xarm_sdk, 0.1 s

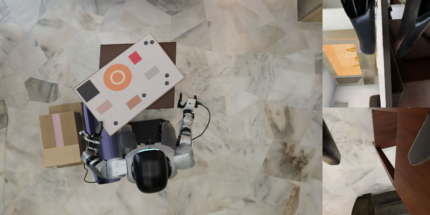R 296 -259 658, 88 -20 -44, 25 97 5, 78. L 191 239 753, 90 -44 1, 1 -1 -100, 26. Camera 160 -4 2010, 6 -7 -100, -12 -99 6
right.set_servo_cartesian([296.2, -258.7, 658.2, 173.0, 63.8, 159.4])
right.set_gripper_position(850)
left.set_servo_cartesian([191.3, 238.5, 753.2, -89.5, -0.2, -116.0])
left.set_gripper_position(283)

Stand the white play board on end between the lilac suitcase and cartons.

right.set_servo_cartesian([296.3, -258.8, 658.3, 173.0, 63.8, 159.4])
left.set_servo_cartesian([205.3, 228.3, 753.5, -89.9, -0.4, -119.8])
left.set_gripper_position(238)
